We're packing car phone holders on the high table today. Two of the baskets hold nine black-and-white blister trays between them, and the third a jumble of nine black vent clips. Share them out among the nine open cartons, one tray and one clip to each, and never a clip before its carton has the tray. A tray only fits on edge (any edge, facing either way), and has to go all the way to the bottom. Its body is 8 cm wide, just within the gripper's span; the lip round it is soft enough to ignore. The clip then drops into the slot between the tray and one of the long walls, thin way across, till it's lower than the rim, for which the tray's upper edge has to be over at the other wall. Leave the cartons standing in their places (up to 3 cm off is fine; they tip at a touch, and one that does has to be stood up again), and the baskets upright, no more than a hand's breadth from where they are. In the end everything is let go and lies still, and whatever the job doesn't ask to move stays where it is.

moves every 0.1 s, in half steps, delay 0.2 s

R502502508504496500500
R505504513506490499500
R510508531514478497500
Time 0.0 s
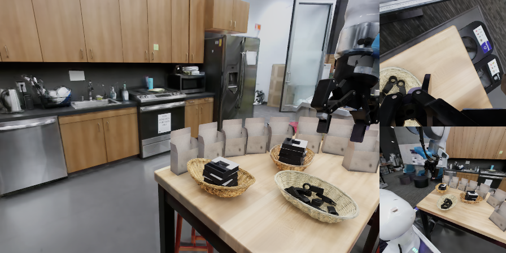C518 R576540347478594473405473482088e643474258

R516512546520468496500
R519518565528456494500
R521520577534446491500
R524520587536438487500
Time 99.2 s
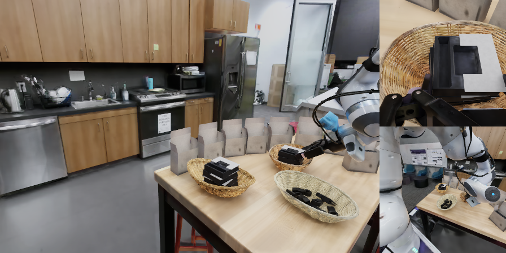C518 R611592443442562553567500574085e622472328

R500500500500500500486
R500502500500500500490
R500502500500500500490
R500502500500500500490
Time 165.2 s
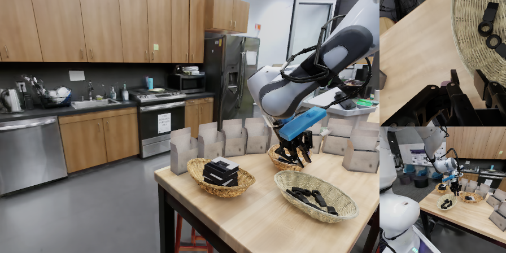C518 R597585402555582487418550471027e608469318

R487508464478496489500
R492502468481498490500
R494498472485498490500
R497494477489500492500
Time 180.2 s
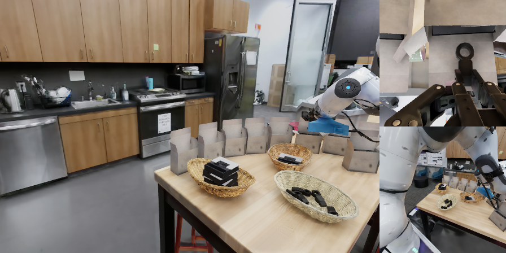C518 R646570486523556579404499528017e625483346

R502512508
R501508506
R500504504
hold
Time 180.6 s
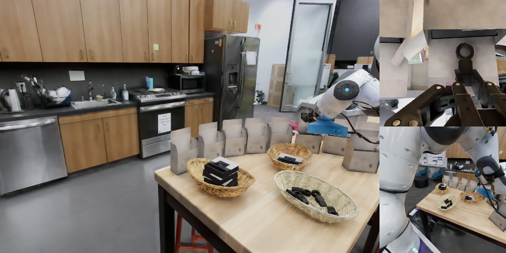C518 R646572487523556579404499528017e625484347

hold
hold
hold
hold
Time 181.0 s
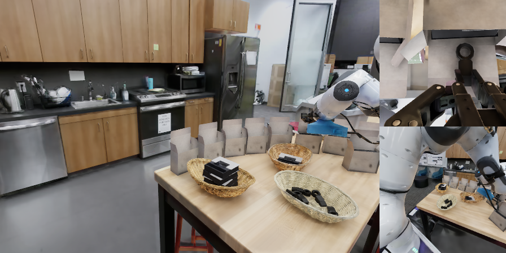C518 R646572487523556580404499528017e625484347

hold
hold
hold
hold
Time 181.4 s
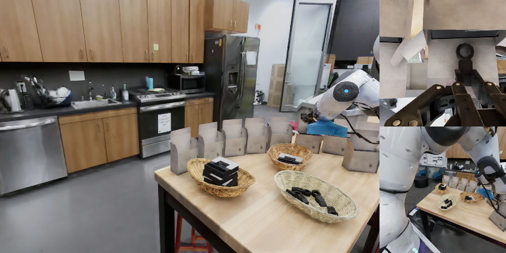C518 R646572487523556580404500528017e626485347

R501502502
R502506504
R502506504
R501504502
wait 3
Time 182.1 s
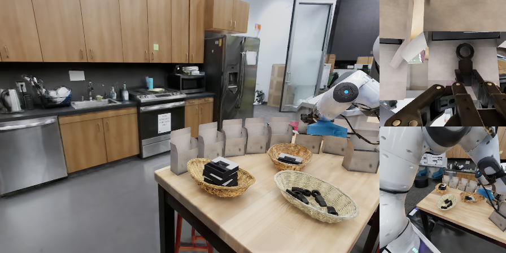C518 R647573488523556580404500528017e626485348

R500506500
R499510498
R498514496
R498514492
R498512488
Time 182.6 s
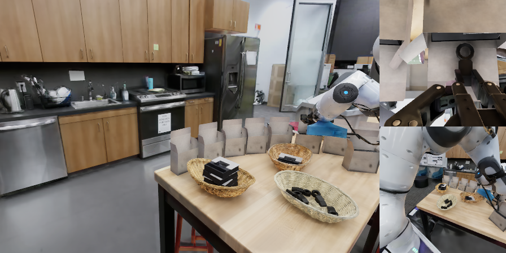C518 R646573488523556580404500527017e626485348

R498510483
R498512483
R498512483
R499516485
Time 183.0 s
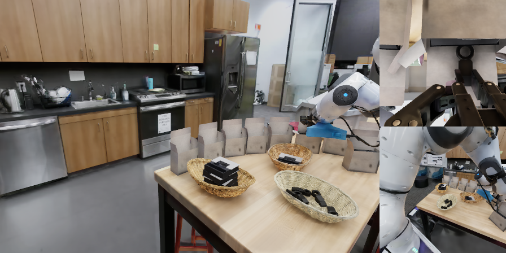C518 R646575487522555580404500527017e627485348

R500518487
R502518487
R502520487
R501522488
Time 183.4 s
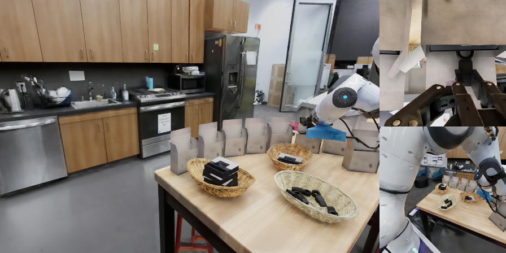C518 R646577487522555580404500527017e627486348

R501524488
R501520488
R501514488
R501508488
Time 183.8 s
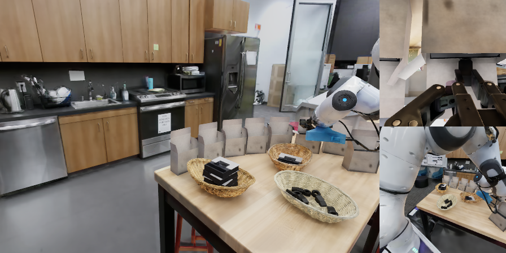C518 R646579487522555580404500527017e628486349

R501504488
R501504488
R501504488
R499504489
R500500491
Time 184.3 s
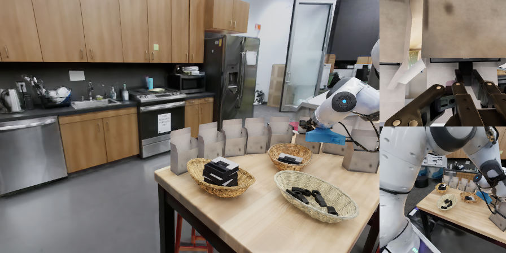C518 R646580487522555580404500527017e628487349

R498498492
R499496494
R500494496
R500494496
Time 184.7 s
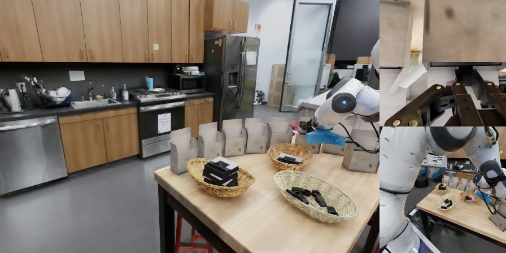C518 R646581486523556580404500527017e628486349

R499494498
hold
hold
hold
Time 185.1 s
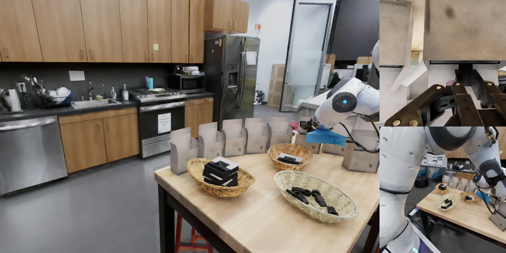C518 R646580486523556580404500528017e628486349

R501502502499498498519
R501502502499498498519
R501502502499498498519
R501502502499498498510
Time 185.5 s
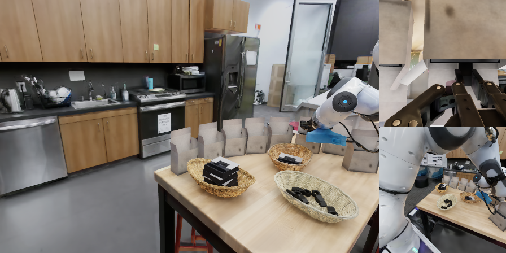C518 R646580486523556580404500528025e628486348

hold
hold
hold
hold
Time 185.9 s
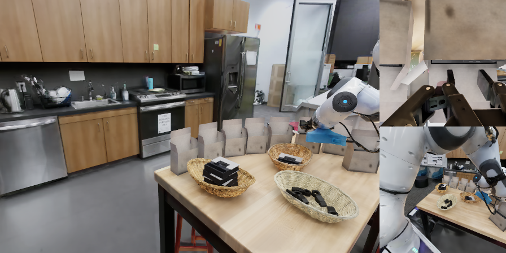C518 R646580486523556580404500527035e628486348

hold
hold
hold
hold
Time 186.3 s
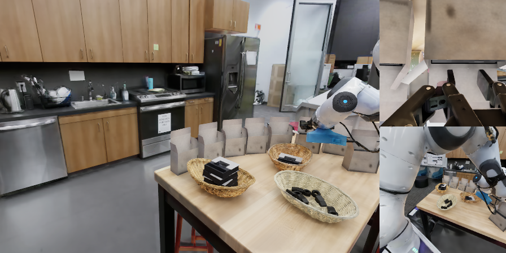C518 R646580486523556580404501527035e628485348

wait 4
R497492495
R495482487
R489464472500502504500
R484444457499504507500
R477440444497512515540
R475442436493518522540
R474460435493528529540
R472476435491532534540
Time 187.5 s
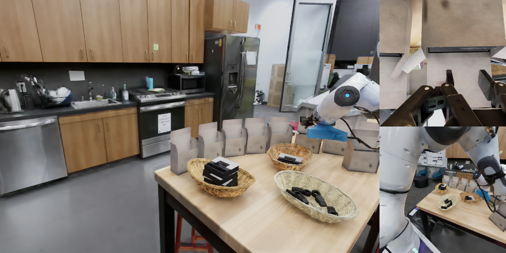C518 R643573482522558579405495530047e627482344

R473490437491536539531
R473498437491538539522
R478502437491538539513
R482502437489538540500
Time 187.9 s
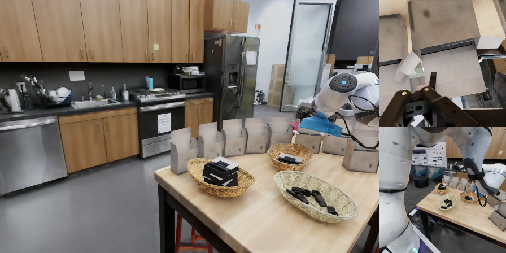C518 R638570478522564574413479544084e624478338

R483504439489536542500
R482506441490534544500
R485510442488532545500
R488512443486530546500
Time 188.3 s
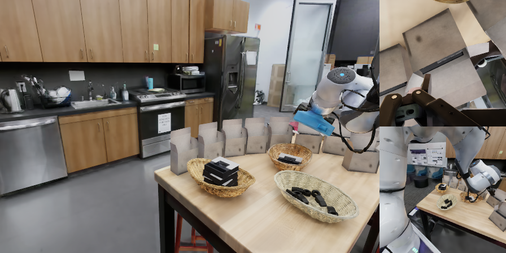C518 R634571473518571568427463558088e624475334

R488512443486528546500
R486514444486528546500
R485514442483528545500
R483514443483528545500
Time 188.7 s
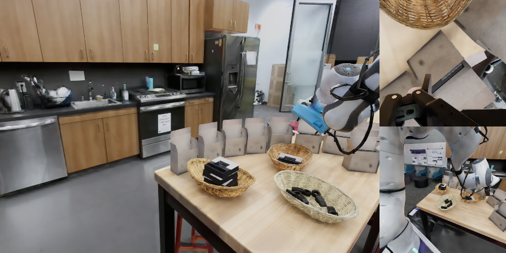C518 R631573469509577563447450568088e626473331

R482514446481528544500
R481514447481528544500
R480514450479528545500
R480514450479528545500
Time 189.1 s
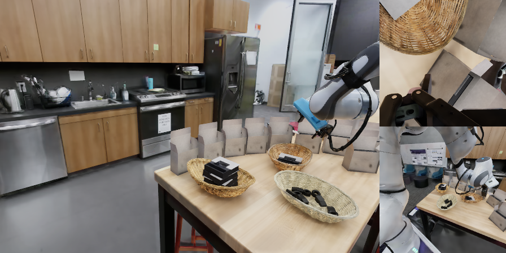C518 R628575465498582557469445578088e627472329

R478512450477530546500
R477510453476530545500
R476508459476530545500
R473506462477530546500
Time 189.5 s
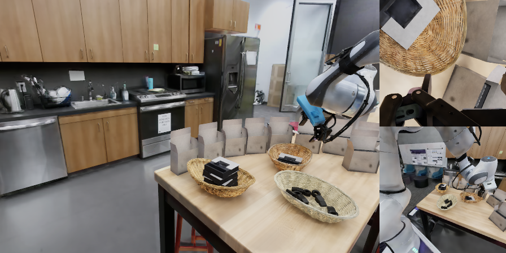C518 R625578460487586550492449586088e627471327

R472506465475532547500
R472506465473534546500
R470510466470536546500
R469512467469536544500
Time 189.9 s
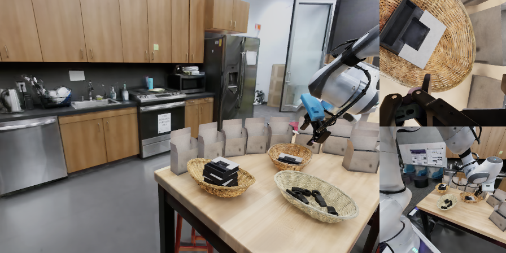C518 R622580455475587543512459590088e628471326

R469516467468538542500
R470520469465540541500
R470522469464540539500
R471526472463542540500
